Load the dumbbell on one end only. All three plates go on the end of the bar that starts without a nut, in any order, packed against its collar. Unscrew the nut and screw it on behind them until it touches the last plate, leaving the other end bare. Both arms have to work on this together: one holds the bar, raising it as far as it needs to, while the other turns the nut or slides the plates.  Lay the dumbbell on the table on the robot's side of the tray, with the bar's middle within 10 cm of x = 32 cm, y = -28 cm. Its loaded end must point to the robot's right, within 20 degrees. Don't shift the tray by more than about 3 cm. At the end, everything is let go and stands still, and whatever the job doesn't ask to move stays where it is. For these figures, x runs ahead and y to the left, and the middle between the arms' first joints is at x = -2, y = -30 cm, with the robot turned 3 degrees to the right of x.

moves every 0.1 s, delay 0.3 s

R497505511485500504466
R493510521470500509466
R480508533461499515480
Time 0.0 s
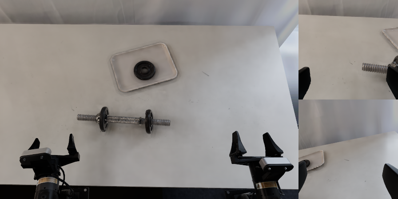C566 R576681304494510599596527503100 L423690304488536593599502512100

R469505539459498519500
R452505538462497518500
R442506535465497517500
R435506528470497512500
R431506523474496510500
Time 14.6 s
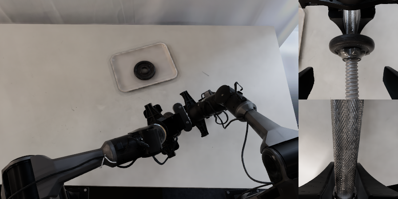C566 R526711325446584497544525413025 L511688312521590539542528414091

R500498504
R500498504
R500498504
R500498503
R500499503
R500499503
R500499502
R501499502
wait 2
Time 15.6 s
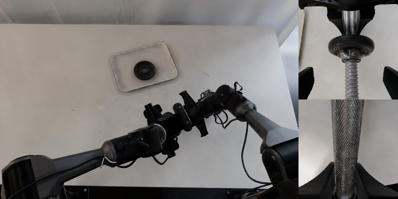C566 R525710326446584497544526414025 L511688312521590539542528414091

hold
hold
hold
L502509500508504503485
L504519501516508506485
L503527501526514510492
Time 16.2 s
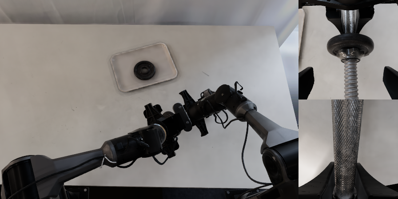C566 R525709326446584498545526414025 L511688312521590539542528414091

L502529502532518512500
L502524505535520515500
L503520508536521516500
L504516512535519519500
L503513516535517520500
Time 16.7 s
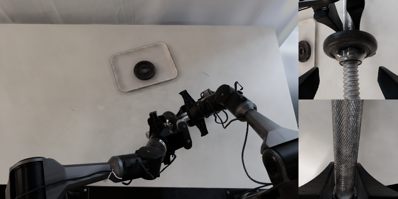C566 R525710326446584498544527414025 L511697313519575564520561423076

L502509518525510515500
L500505517515505508500
L498502512506501503500
L495500508503499501500
L495500505
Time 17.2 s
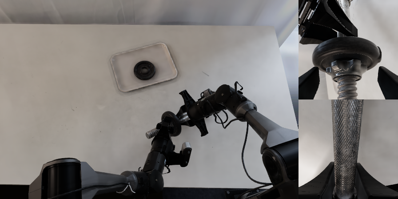C566 R525710326446584498544527414025 L515703317523551583488586451076

R499501497 L495500504
R499501498 L495500504
R500501498 L495500504
L496500503
R500501498 L497500502
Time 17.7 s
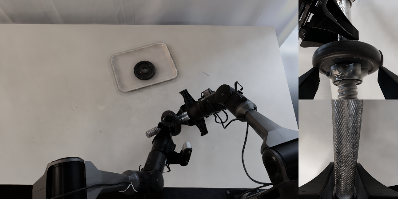C566 R525710327446584499543527414025 L515703318523549584488587452076

R500501498 L498500501
hold
hold
hold
hold
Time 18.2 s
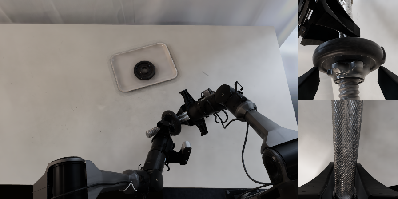C566 R525710327446584499544527414025 L514703319522549585487587453076

hold
hold
hold
L499500500500500500460
L499500499500500500460
L499500499491496493468
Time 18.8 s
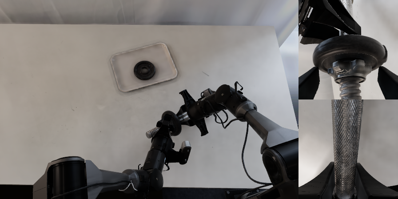C566 R525710326446584499544527415025 L514703319522549585487587453076

L500500499481491486476
L501501497469487478476
L501501496462484473476
L502501496459482471490
L502501496458482470490
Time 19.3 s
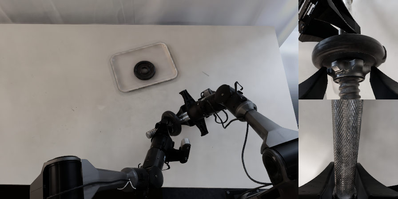C566 R525710326446584499544527415025 L513704319522559578499580440055

L503500495457482470490
L502500495459482471490
L503499496471487479490
L502500496472487480490
L502499498480490485490
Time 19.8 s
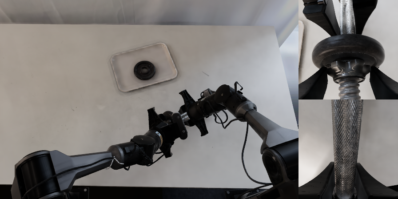C566 R525710326446584499545527415025 L513704318533584543541528413055

L502499497474488481490
L502499497467485477490
L503498497460482472490
L504497497457481470490
L505497498457480470490
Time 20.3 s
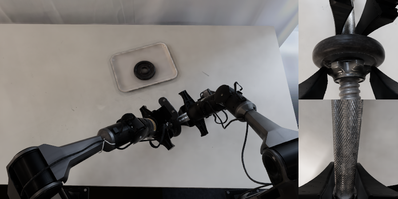C566 R525710326446584498545527415025 L513704317546586522556491418055

L505496499457480470490
R501500502 L504496500457479470490
R500500502 L504496500462481474490
R500500502 L504496501467483478490
R500500502 L503498502479488487490
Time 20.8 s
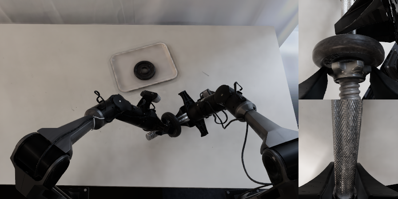C566 R525710325446584497546527415025 L514704316574566492557430456055

L502498502487493493490
L502499502493495498490
L502499502495496499490
L502499502495497499490
L502499502496497499490
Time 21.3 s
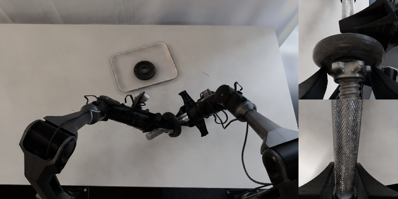C566 R525710326446584497546527415025 L514704316588545486544411489055

L502499501496497499490
L502499501497497500490
L502499501497498500490
hold
hold
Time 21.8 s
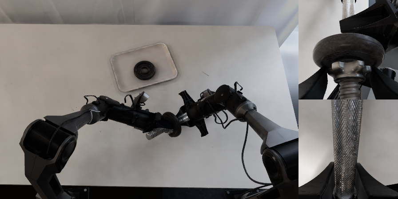C566 R525710326446584498545527415025 L514704316589544487544410491055

hold
hold
L501501500509504506528
L500501501519508513528
L499502501533514521521
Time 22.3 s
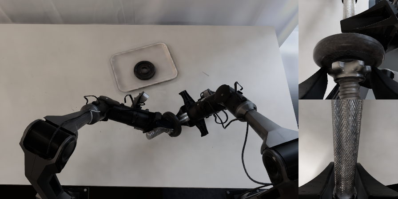C566 R525710326446584498545527415025 L514703316589544487544410493055

R501500498 L496501503545521526500
R500500498 L496500504550524528500
L495501505550525529500
L493501507550526530500
L493499509550526530500
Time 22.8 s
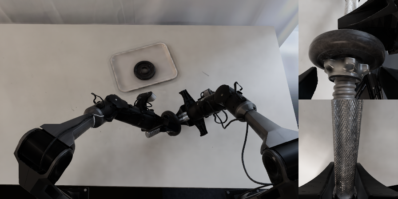C566 R525710326446584499543527414025 L515704315573568494561430463081

L494497511551526530500
L495495513548524528500
L497491514538520520500
L498491514539521522500
L499490512542524525500
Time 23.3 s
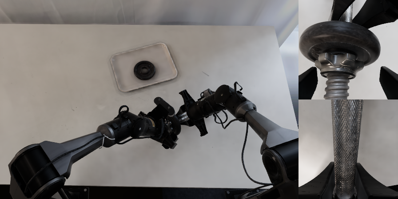C566 R525710326446584499544527414025 L513707314542588521561489421081

L500490511547526529500
L499491512549528533500
L499492512549527534500
L499491512548526534500
L499491510542522530500
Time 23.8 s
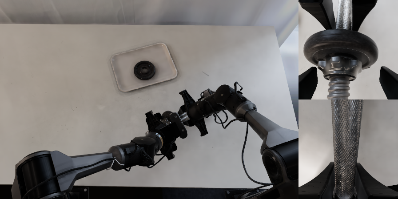C566 R525710326446584499544527414025 L513705316526579556536546418081

L501490509536520527500
L502490507524514519500
L503491506515510513500
L502492505508507508500
L502494504506506508500
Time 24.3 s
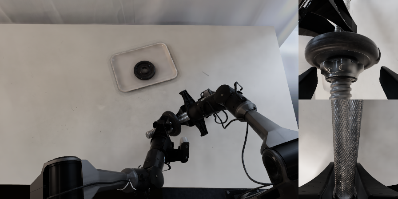C566 R525710326446584499544527414025 L513705318520553583497585447081

L501495503505506508500
L501494503505506508500
L501495503505506507500
L501496503503504505500
L500497502502502503500
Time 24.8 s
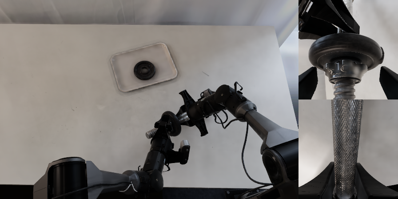C566 R525710326446584498544527414025 L513704318521550584493587450081

L499498502
L499498501
hold
hold
hold
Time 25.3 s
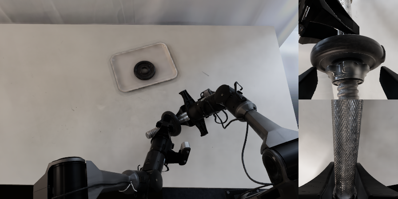C566 R525710326446584498544527414025 L513704319522548585487587453081

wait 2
L500500500500500500460
L500500499500500499460
L499500499491496493463
L500501499481492486479
L501502497469487478479
L502502497462484474479
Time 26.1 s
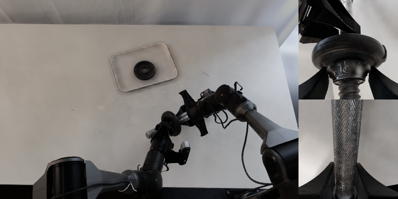C566 R525710326446584498544527414025 L513703319522549584488587452052

L502502496459483472490
L503502495458482471490
L503502495458482470490
L503502495459483472490
L504501496471487479490
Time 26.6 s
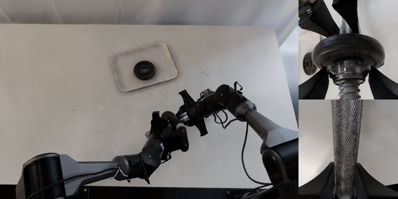C566 R525709326446584498544527415025 L513704318527577558526553419052

L503501496472488480490
L503500498479490485490
R502500501 L503500498473488481490
R502500501 L504500497466485476490
R502500501 L505499497460482472490
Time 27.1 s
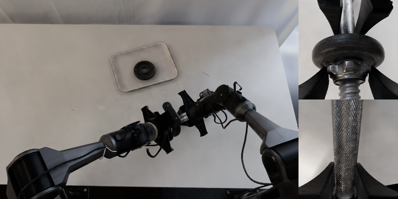C566 R524709326446584498545527415025 L513704317542586529552503415052

R502500501 L506499497457481470490
R502500501 L506498497456481470490
R502500501 L505498498456480470490
R501500501 L505498499457480470490
R501501502 L505498499462482474490
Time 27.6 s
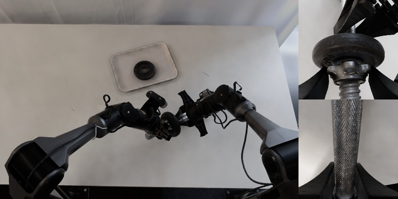C566 R524709326446584497546527415025 L513704316566575499560446441052

R501501501 L504498499467485478490
L503499500478490486490
L503500500487494493490
L502500500493496497490
L502501500496497498490
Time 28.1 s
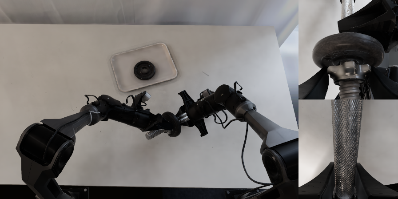C566 R525709326446584498545527415025 L514703316588547487545412487052

L502501500496498499490
L502501500496498499490
L502501500497499499490
hold
hold
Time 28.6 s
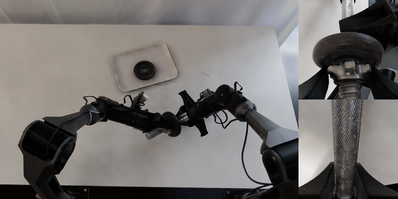C566 R525709326446584498545527415025 L514703316589544488544410491052

hold
hold
L501501500509503507531
L500501500518507513531
L499502502532513521524
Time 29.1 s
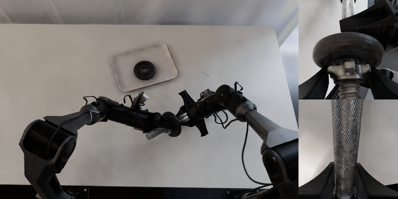C566 R525709326446584498545527415025 L514703316589543487543410493052

L497500506543518526505
L496500507547520529500
L495499508548520529500
L495498511549520529500
L495495513549520528500
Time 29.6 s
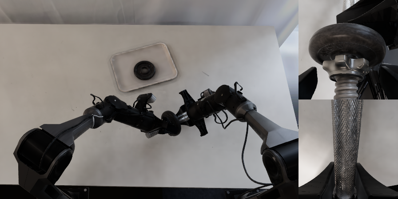C566 R525710326446584499544527414025 L514705314576564491558426465082

L497492516550520527500
L498490517545519524500
L501487517537515517500
L502488514535516516500
L504487511527513510500
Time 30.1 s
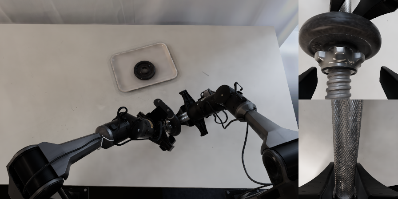C566 R525710326446584499544527414025 L512707314541589520557492419082

L506487509532516514500
L505488508537519520500
L504489507542521525500
L504490508545522528500
L503491508545522529500
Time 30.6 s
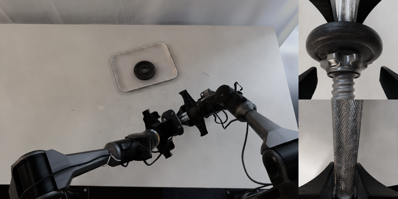C566 R525710326446584499544527414025 L511706316528582549539537416082

L504490507539520525500
L505490505533518521500
L506491503521512513500
L506492502512508507500
L505494502505505503500
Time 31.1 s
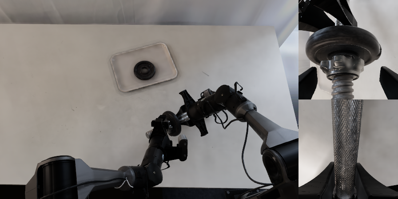C566 R525710326446584499544527414025 L511705318520555581497583445082

L504495501503504502500
L504496501502504502500
L504496501502504502500
L504496501502503502500
L502497501501502502500
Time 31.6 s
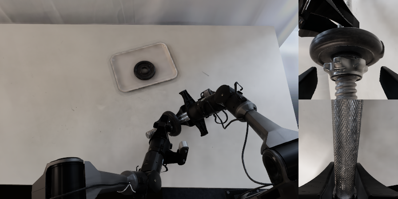C566 R525710326446584499544527414025 L512704318521549585491587452082

hold
hold
hold
hold
hold
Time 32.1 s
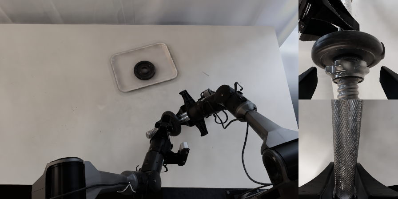C566 R525710326446584499544527414025 L512703318522548585487588454082

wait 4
L501501500500500499460
L501501500500500499460
L501501500491496493462
L501502499482492486476
L502502498470487479476
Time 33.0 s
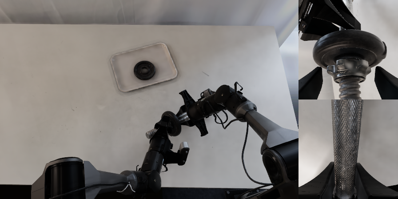C566 R525710326446584499544527415025 L512703319522548585488588454055

L502502497463485474476
L503502496459484472490
L503502495458483471490
L503502495459483471490
L503502495461484473490
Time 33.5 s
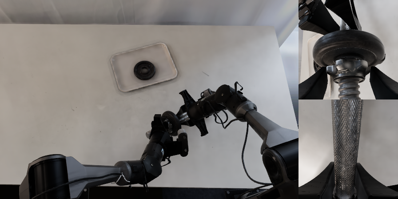C566 R525710326446584499544527414025 L512704318524571566520563425055

L503501496472489480490
L501502496473489482490
L501502497480491486490
L502501497473489481490
L502501496466486477490
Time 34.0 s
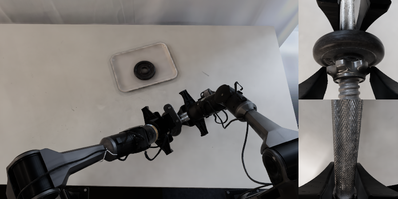C566 R525710326446584498544527415025 L512704317539586533550511414055

L503500495459483472490
L505500495456482470490
L506499495456482469490
L505499496457482470490
L505498497457481470490
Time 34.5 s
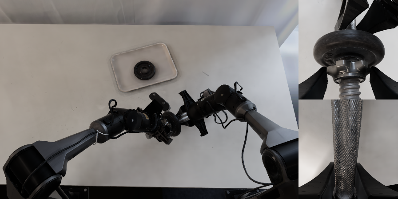C566 R525710326446584498545527415025 L512704316560580505561458433055

L505498498462483474490
L505498498466485477490
L504499499478490485490
L503499500487494492490
L503500500493497496490
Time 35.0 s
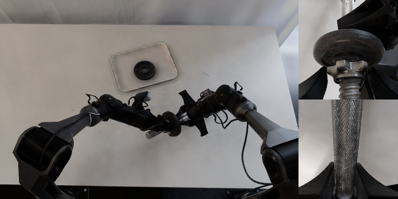C566 R525710326446584498545527415025 L513703316585551488548414481055

L503500500495497498490
L503500500496498498490
L503500500496498498490
L502500500496498498490
L502500499497498499490
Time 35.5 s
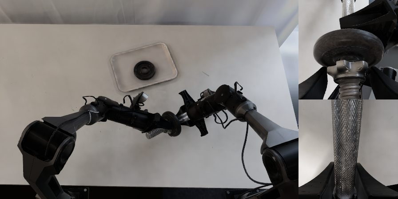C566 R525710326446584498545527415025 L513703316588545487544411490055

hold
hold
L501501500508504507528
L500501499518508513528
L499502500531513521521
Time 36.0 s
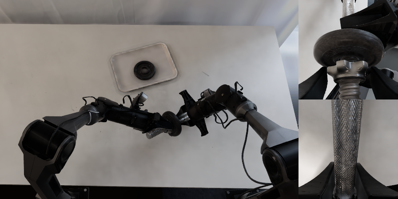C566 R525710326446584498545527415025 L513703316589543488543410493055

L496502501542518527500
L494502504547520530500
L492502506548521530500
L492501509548521530500
L492499511548521530500
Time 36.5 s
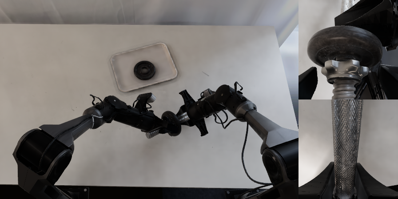C566 R525710326446584499544527415025 L515704314574567494559431459081

L493496513547520528500
L496492515536515519500
L497491514534514517500
L499491511526511512500
L500491509531514516500
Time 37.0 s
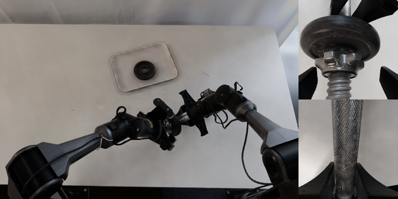C566 R525710326446584499544527415025 L512706314544588520558489419081

L501490509526513512500
L501490509532516517500
L499492509537519523500
L499493508543521527500
L500493509546522529500
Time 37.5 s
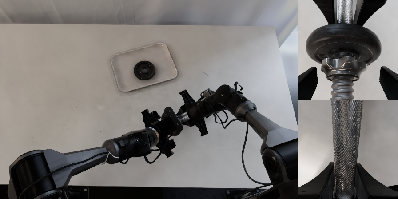C566 R525710326446584499544527415025 L512705316532585542546525415081

L501491509546522530500
L502490508541519526500
L503490506535517523500
L503491504523512514500
L504492503513508508500
